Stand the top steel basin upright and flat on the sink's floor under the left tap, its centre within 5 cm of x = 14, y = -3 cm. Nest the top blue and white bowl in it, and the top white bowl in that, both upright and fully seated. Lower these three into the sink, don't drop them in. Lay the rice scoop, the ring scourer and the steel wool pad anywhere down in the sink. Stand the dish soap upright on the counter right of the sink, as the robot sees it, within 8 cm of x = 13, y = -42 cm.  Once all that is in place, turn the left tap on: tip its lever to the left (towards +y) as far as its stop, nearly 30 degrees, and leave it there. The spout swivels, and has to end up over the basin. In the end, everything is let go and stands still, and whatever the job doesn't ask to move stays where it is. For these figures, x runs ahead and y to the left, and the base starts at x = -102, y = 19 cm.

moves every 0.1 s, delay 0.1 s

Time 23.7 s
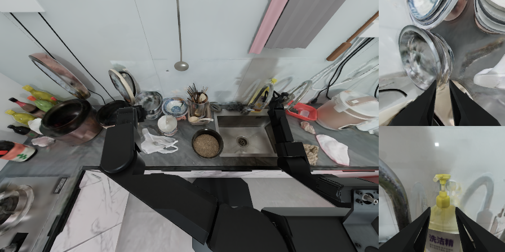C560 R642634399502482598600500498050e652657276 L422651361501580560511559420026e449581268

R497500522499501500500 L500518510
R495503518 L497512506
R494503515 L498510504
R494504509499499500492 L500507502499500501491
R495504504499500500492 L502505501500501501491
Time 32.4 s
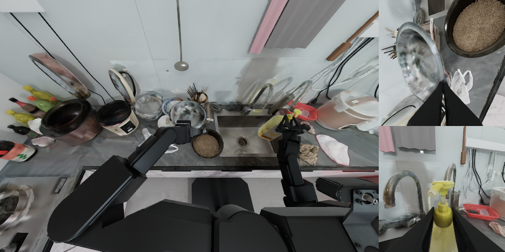C560 R644628339525477594597502474035e654673230 L497629317509584554501554416003e439574238

R527500495 L531513487496504499498
R531503497499499500490 L533513488496501500498
R541503496 L544515484495505500498
R544502495498501497490 L546516484495505500498
R541505496 L544517486495504500498
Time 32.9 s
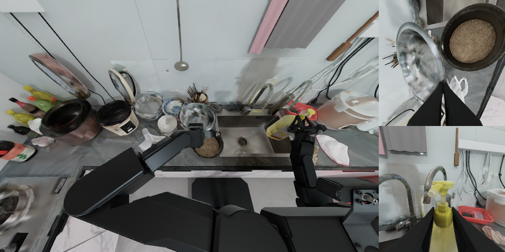C560 R659626338523476594597502476035e666668225 L511630314509584553502553415003e442575249

R542506497498501498490 L544518487495506500498
R544508499497501498490 L543519489495506500498
R545508499497502498490 L542519491496505500498
R533508499497502498490e513492491 L530516492496505500498
R531509500498502499490 L528515492496505500498
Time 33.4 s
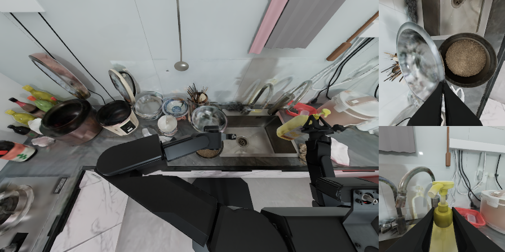C560 R677625337522476595597501478035e678661220 L528635312511585551500551414003e449578267

R536510500498501500490 L529515495497503500498
R535510500497502498490 L530516494497505500498
R539508500497502498490 L529516493497505501498
R539509500 L529516495497504501498e525505533
R539509500497502498490 L531515494497505500498e526503532
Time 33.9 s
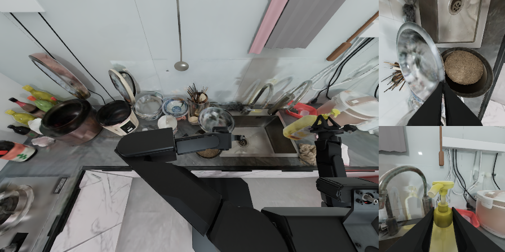C560 R689626337520476595598502480035e684657217 L539638312511586550499550413003e456581280

R541509500497502499490 L528514497498504501498
R542510500 L530509501500503500498
R539509499498502499490 L528510500499504501498
R536510499498502499490 L531514498498504501498e534501530
R533513499 L535518499497502501498e540502532
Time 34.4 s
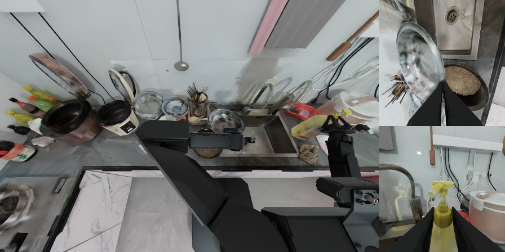C560 R705627338519476595598501480035e691651216 L552641312514587548495549413003e468583293

R526512499497502499490 L527513498498504502498
R519512498497503499490 L528508501500503500498
R511513497 L530511502499502501498
R509512497 L530512499499503501498e537495522
R508515498 L531515496498503500498e540494521
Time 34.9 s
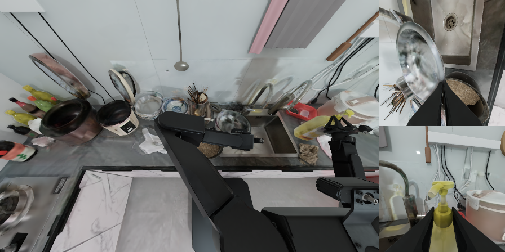C560 R711629338520476595598501480035e693649216 L566645313515587547493548413003e483584303

R507517498 L530515498498503503498
R505517498 L530510501499503501498
R504514498 L532512499498503501498
R504511498 L533516500498502501498e542499514
R504510498 L533515498498503501498e543495513
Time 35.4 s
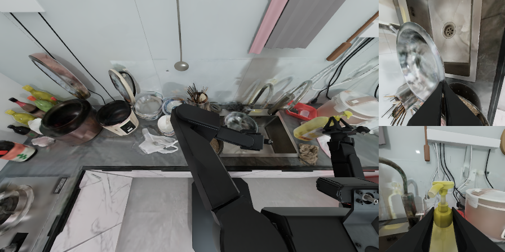C560 R712632338520476595598501480035e693649216 L576648313516587546490548413003e496583310

R504510498 L529519499498504503498
R503508498 L529520507498502501498
R502506499 L524519506
R501505499 L523526502496501502498e530508505
R501504499 L522534502494502502498e530512504
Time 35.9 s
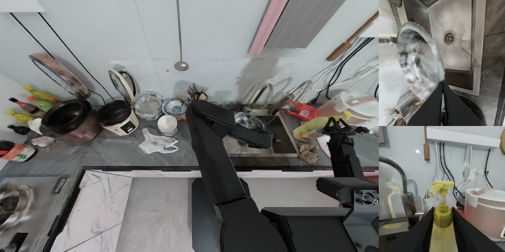C560 R712632338520476595598500479035e693649216 L591654316517588544488546412003e513583314

R501504499 L516527503497502503498
R501504499 L514527504496500502498
R501504499 L515534505494502502498
R501504499 L519541507494502502498
R500503500 L518540508494501502498
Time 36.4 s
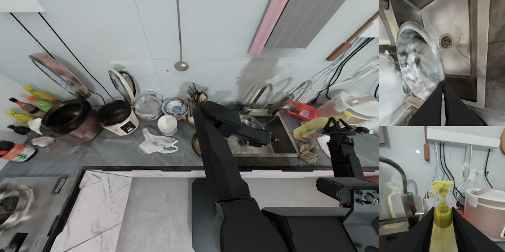C560 R712632338520476595598500479035e693649216 L598665320517591538483541410003e521586315

R500503500 L516538508494500503498
R500503500 L516537508495500503498
R501503500 L516537506495501502498e519530497
R501503500 L515538505495501502498e518532496
R501502500 L515539505496500500498
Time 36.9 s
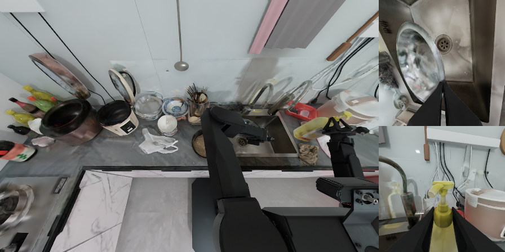C560 R712632338520476595598500479035e693649216 L604678326515594531479534408003e529593315

R501502500 L515536506
R500502500 L513538504498501501498
R500502500 L510543501498501502498
R500502500 L508545500e517538490
R500502500 L507545499e515539488
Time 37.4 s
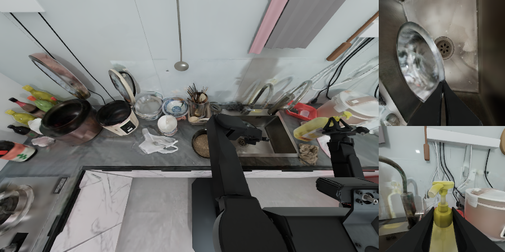C560 R712632338520476595598500479035e693649216 L608695332516595529479531408003e537604313

R500502500 L508542495496498500498
L508534497
L508526496
R500502500 L505524492e508523491
L503524488e503524490
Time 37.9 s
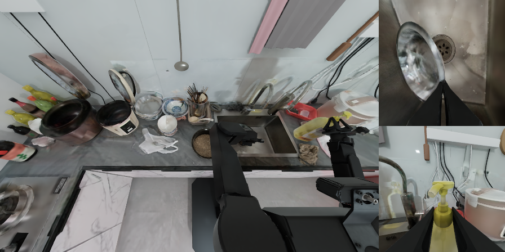C560 R712632338520476595598500479035e693649216 L609708334515595528479530407003e541615310

L504523485
L503520486
L503519486
L503520483
L503521481
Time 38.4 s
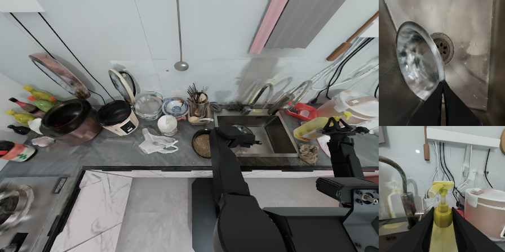C560 R713632338520476595598500479035e693649216 L609714333515595528481531407003e541621307

L503521480e502520491
L503519480498502501498e502519491
L504519478496500500498
L501519479496501501498
L501522478497501501498
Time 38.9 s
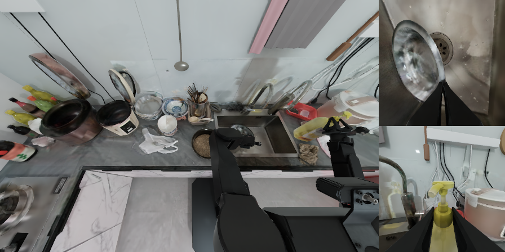C560 R713632338520476595598500479035e693649216 L609716332515594530481532407003e541624306

L500523477497501501498
L500521478496502501498
L500518479496502502497
L500518480496502502497
L501517480496502501497
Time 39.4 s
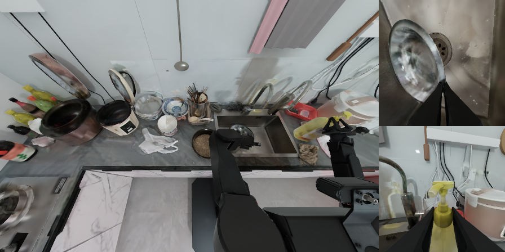C560 R713632338520476595598500479035e693649216 L609718332516594530481533407004e541625305

L501517480497502501497
L501517480497501502497
L501514482497501502497
L503507488
L503502494
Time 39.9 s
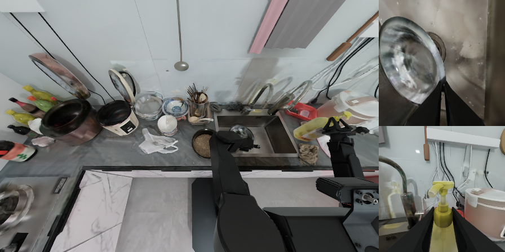C560 R713632338520476595598500479035e693649216 L609722328515595528480531407006e542627304

L502501496
L502501497
L502501498
L501501498
hold
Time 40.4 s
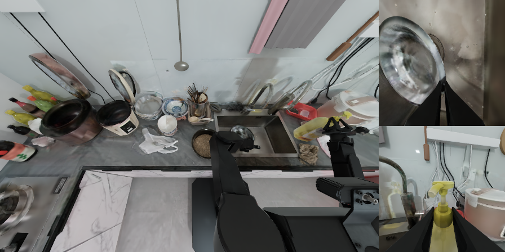C560 R713632338520476595598500479035e693649216 L609722327515595527480530407006e542628304

hold
hold
R500502500500500500514 L499500500500500500514
R500501500500500500509 L499500500500500500509
R500501500500500500506 L500499502500500499506
L501493509
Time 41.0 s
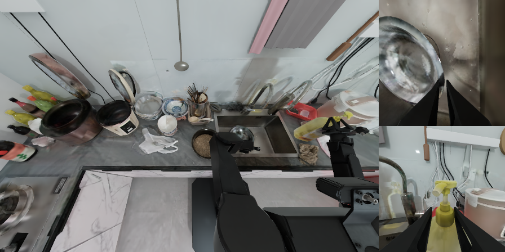C560 R713633338520476595598500479044e693649216 L609724324514596526479528406014e542629303

L500492511
L500494509
R500500500500500500510 L500494508501500500510
R500500500500500500511 L500495507501500500510
R500500500500500500507 L500497505501499500506
L499500502
